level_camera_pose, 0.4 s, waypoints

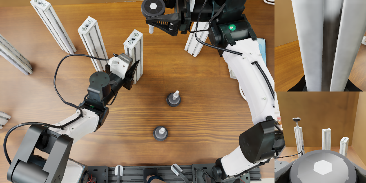R 24 477 364, -100 0 0, 0 2 100, 57. L -25 732 353, 55 19 81, 83 0 -56, 30. Camera 911, -2 95 31, 100 2 0
R506619341400500500500502600057 L494683338555519581583500444030

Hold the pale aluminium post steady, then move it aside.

R502620341400500495495502600044 L494683338555519581583500444014
